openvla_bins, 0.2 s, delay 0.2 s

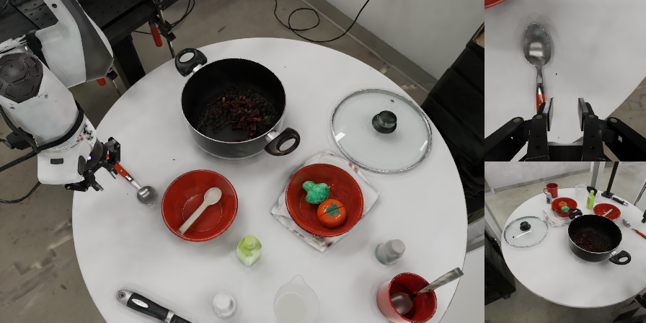R -296 40 779, 1 46 89, -66 67 -33, 35. Camera 774, -1 -46 -89

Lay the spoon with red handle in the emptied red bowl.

135 116 142 128 128 128 116
